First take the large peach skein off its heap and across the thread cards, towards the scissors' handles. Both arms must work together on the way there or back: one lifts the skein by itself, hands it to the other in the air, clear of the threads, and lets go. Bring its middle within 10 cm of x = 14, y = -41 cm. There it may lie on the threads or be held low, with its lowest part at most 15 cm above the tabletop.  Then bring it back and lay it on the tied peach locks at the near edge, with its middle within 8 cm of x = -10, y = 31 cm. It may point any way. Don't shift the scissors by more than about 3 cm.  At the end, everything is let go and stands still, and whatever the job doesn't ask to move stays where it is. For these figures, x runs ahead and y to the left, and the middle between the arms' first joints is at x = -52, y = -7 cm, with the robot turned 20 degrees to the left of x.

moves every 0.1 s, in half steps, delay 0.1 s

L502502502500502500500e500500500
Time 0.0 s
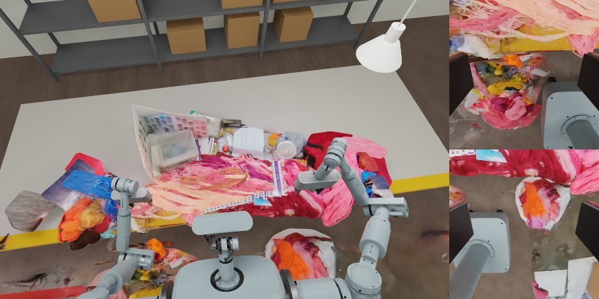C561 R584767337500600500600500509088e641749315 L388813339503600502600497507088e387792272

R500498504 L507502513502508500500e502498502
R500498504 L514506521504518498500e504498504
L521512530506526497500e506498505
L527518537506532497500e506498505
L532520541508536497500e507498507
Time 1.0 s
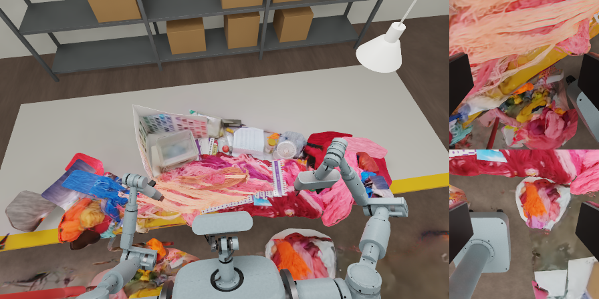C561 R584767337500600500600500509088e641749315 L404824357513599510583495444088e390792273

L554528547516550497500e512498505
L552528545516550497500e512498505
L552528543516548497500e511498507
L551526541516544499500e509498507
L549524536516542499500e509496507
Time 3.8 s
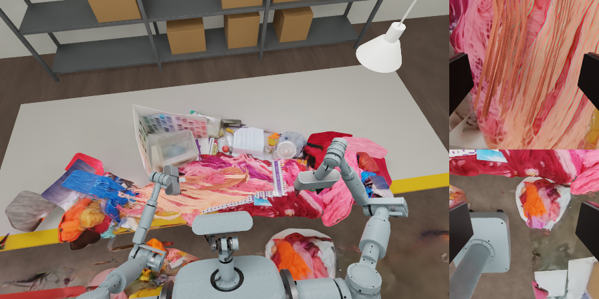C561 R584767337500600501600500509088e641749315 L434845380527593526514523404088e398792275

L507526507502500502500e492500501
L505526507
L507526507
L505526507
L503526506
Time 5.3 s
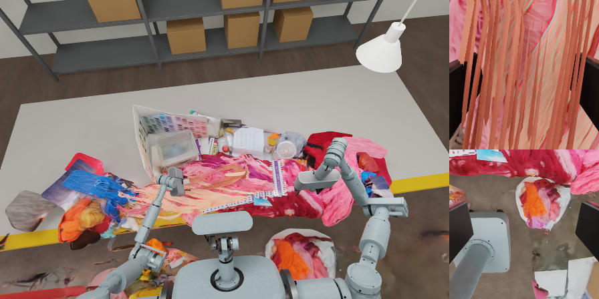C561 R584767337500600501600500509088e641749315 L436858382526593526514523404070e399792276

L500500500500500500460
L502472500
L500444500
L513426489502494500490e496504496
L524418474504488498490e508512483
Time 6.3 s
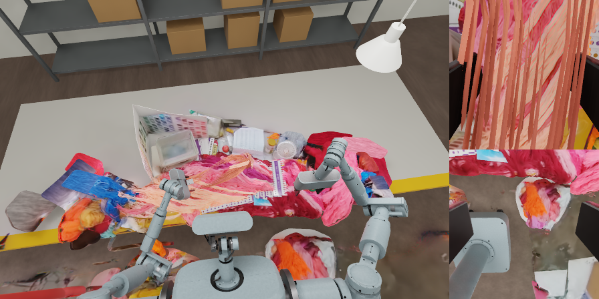C561 R584767337500600501600500509088e641749315 L449827369522591535535527410070e407796268

L527460468502488500490
L516480483500494500490
L508494497e494500501
Le490500501
hold
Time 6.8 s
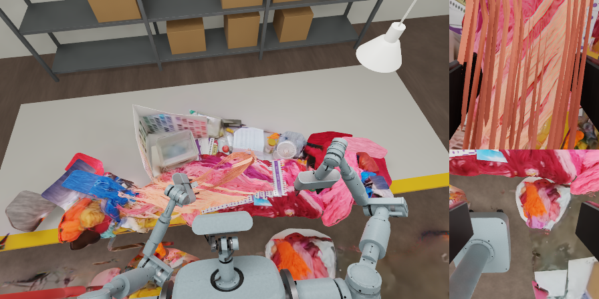C561 R584767337500600501600500509088e641749315 L452823365519591536539527412070e408797266

hold
hold
R492502499500498502500e498504500
R470514497495490510500e490516497
R438528494490482521500e481534492
R409538488487476531500e471550487
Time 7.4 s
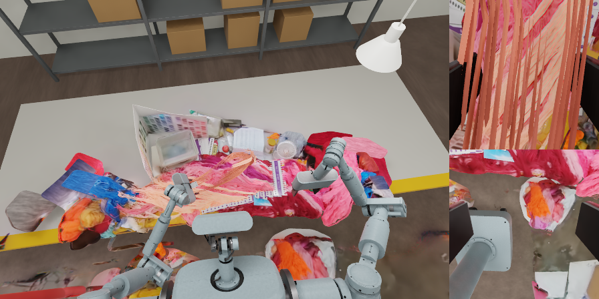C561 R577770337491600497598509516088e638754313 L452823365519591536539527412070e408797266

R385542482486470541500e462564481
R364544476485466551500e452578472
R346538470485468561500e445586461
R336526467484472567500e438592448
R336512471485478573500e431594438
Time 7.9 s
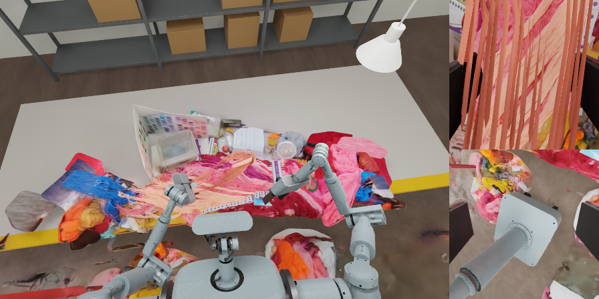C561 R537779331446581476571559538088e626773304 L452823365519591536539527412070e408797266

R339500480487488579500e429594421
R352490495489500579500e426590407
R370486515491514578500e423584397
R394492535491526574500e422574385
R421506553490536565500e422562381
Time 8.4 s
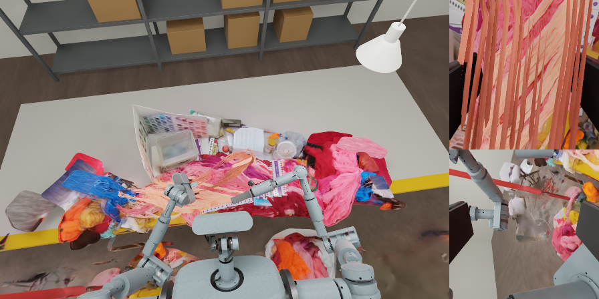C561 R499776334404520478512594533088e606795280 L452823365519591536539527412070e408797266

R448528570487546555500e425548377
R473554576484554543500e427536375
R494580572483556531500e430522379
R511604561482556520500e436512386
R524620548479552512500e441502396
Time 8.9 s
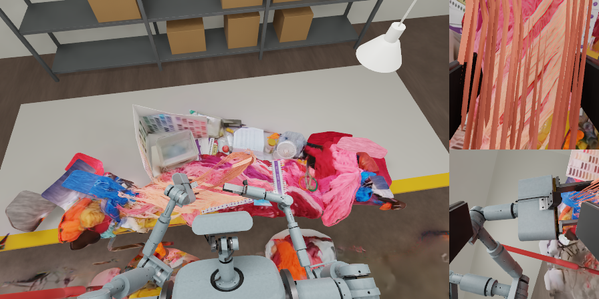C561 R493791355406483529490597523088e587804249 L452823365519591536539527412070e408797266

R529626531478546504500e448496409
R529620513478540498500e455492422
R526604502480532496500e464490437
R518578496486522497500e474492457
R511546493492510497500e486494477
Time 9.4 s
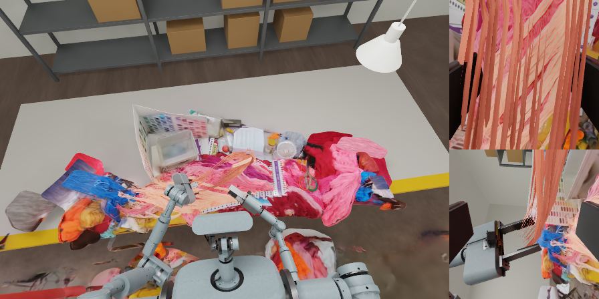C561 R500821360422492562497600508088e577803230 L452823365519591536539527412070e408797266

R504516496e495498493
hold
hold
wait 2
R478502522500502502500e480500522
R428504568e447496572
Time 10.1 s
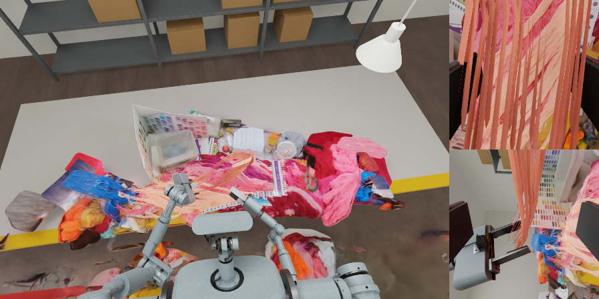C561 R499824361423494564497600506088e573802231 L452823365519591536539527412069e408797266

R387492594498500504500e426488606
R401480573e440484587
R455486532e474492540
R491498505
hold
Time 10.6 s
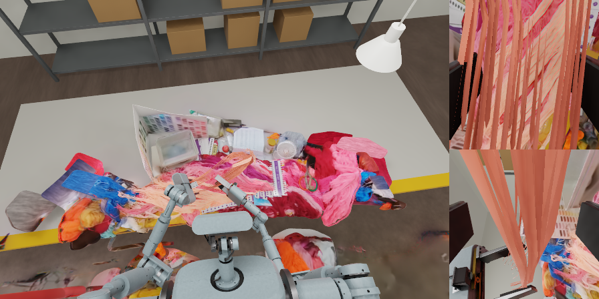C561 R481821376423492563495600506088e562801245 L452823365519591536539527412069e408797266

hold
hold
R500500500500498500460
R500500500500498500460
R500500500500500500460
R500500500500500500460
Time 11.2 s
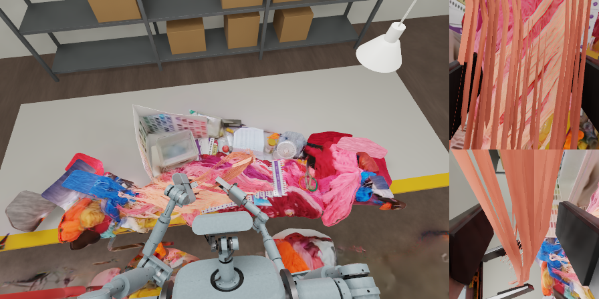C561 R481822375423493563495600506038e563801245 L452823365519591536539527412069e408797266

R500500500500500500462
R500500500500500500479
R500500500500500502484
R500498500500500502484
R500500500500500500484
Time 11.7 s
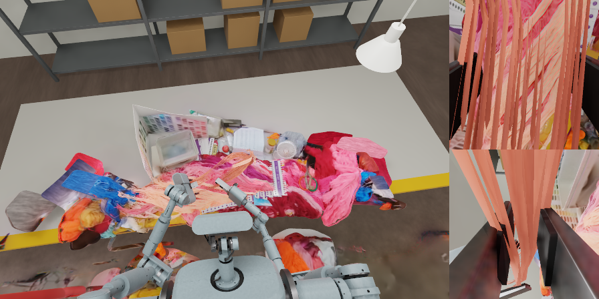C561 R482823375423493563496600506017e563801245 L452823365519591536538527412069e408797266

hold
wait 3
L500502500500500500520
L500500500500500500520
L500500500502502500513
hold
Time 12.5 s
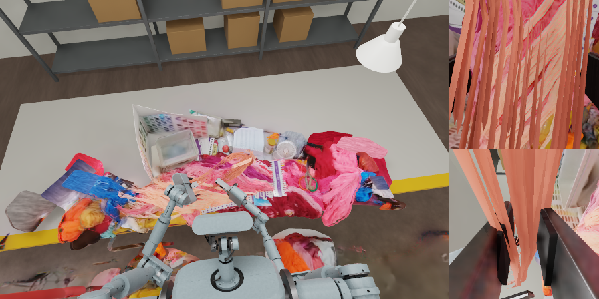C561 R482823375423493563495600505017e563801245 L452822365520591537540527412089e408797266

hold
hold
L499478490
L498456482
L496442482494498497500
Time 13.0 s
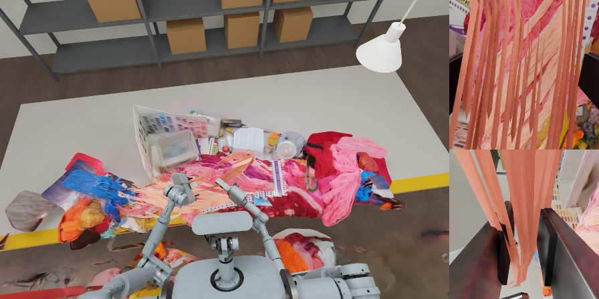C561 R482823375423493563495600506017e563801245 L451819362519591536539527412089e408796269

L491436483488494495500e494476548
L493436493485492491500e493468558
L488444499481492490500
L488454501483492492500
L494464501487494493500
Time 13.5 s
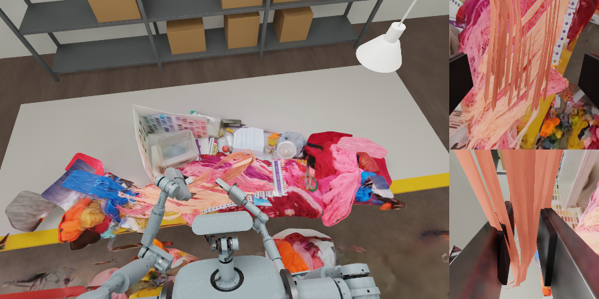C561 R482823375423493563495600506017e563801245 L449803359524594523546510412089e409790279

L498480502494498495500e488486521
L500494502e481496508
hold
hold
hold
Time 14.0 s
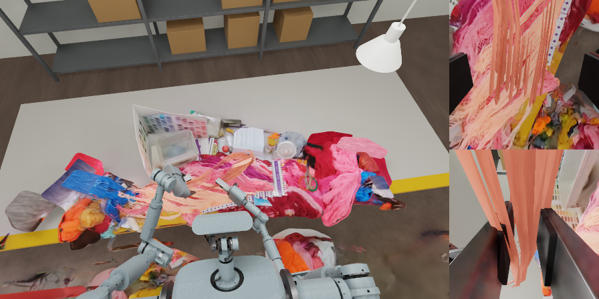C561 R482823375423493563495600506017e562801245 L449801359526594520547506412089e409787283

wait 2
R515500509500504502490e498500498
R560502529499516508490e491498493
R620508551497532514490e483496486
R677522560497548516490e478494482
R728538551497558516490e474492480
R765554524497566516490e470492479
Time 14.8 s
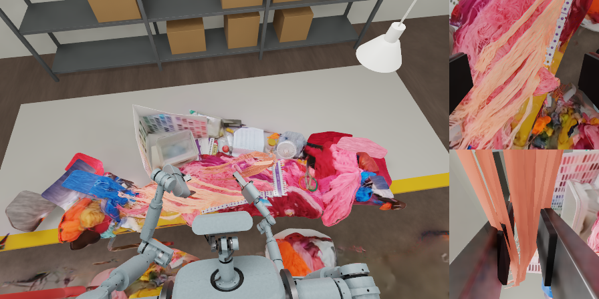C561 R520826389451485586485599508017e558799242 L449801359526594520547506412089e409787283

R786570485495572510490e470490477
R784578445493572505490e472490475
R765578411492568501490e476492478
R722566397492558499490e482492482
R665550402492546497490e485494487
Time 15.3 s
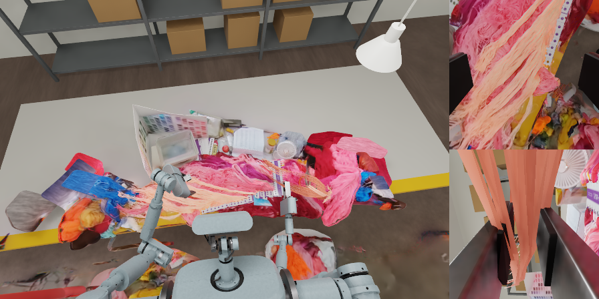C561 R593845373513489598489599512017e552797237 L449801359526594520547506412089e409787283

R596530436494526497490e491496491
R532510477498508500490e498500498
R504502496
hold
hold
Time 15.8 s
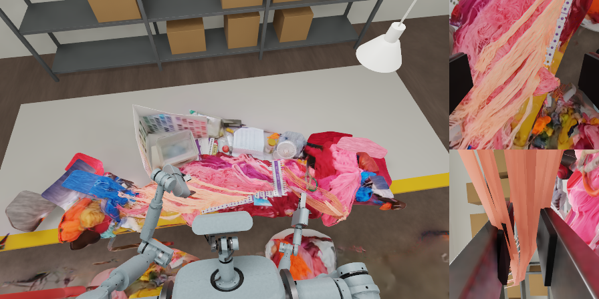C561 R605849365524492597491599511017e551797236 L449801359526594520547506412089e409787283

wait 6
R481494514502494500490e502502502
R425480550504480502490e505502507
R354458587504460502490e511504509
R292438602506444501490e517508510
R245426590506434499490e525510512
R215424561503428494490e527510514
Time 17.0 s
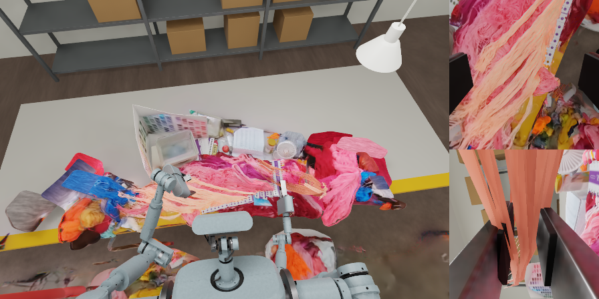C561 R560837385484488598485598509017e554798238 L449801359526594520547506412089e409787283

R213428521503430488490e529510515
R229440482503434484490e531510515
R261458453502440480490e531508515
R311470441502452480490e527508512
R364482444503466484490e521506510
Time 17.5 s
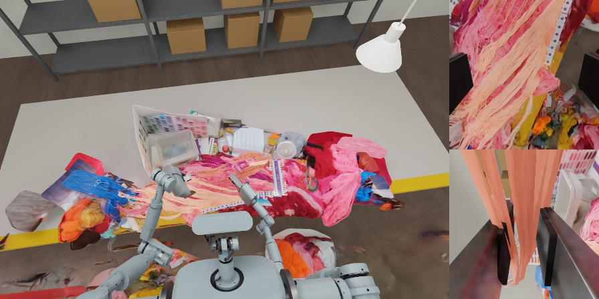C561 R491823380430495572496600504017e561800241 L449801359526594520547506412089e409787283

R423494463503480490490e513504507
R473498486500492498490e506502505
hold
hold
hold
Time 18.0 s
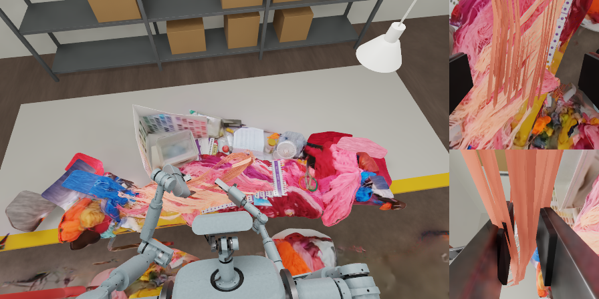C561 R481822374424497565500600505017e563801242 L449801359526594520547506412089e410788281

hold
L507542511498498502500e511510485
L520622526496498504500e534526457
L520638518495500506500e537528449
L510572499496500504500e518514474
L503516494
hold
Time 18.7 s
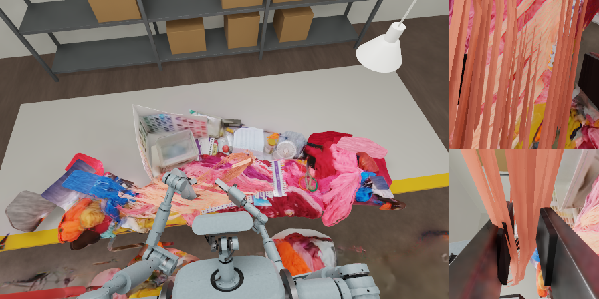C561 R481822374424497565500600505017e563801242 L452822363522596518548506412089e414792275

hold
hold
L500500500500500500460
L500500500500500500460
L502500500500500500460
L502500500500500500460
